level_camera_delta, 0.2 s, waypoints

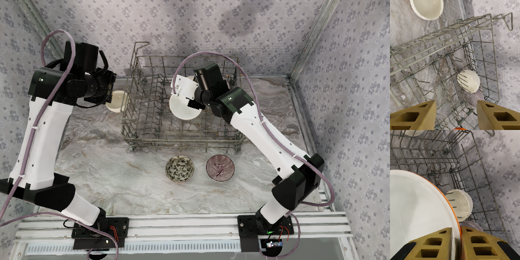R -18 584 510, -42 58 70, 33 -62 71, 7. L -268 531 478, 5 75 66, 27 -65 71, 34. Camera 902, -1 86 51, 100 1 0

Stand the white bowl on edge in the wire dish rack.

R498504525512500489493 L486526512489502496501
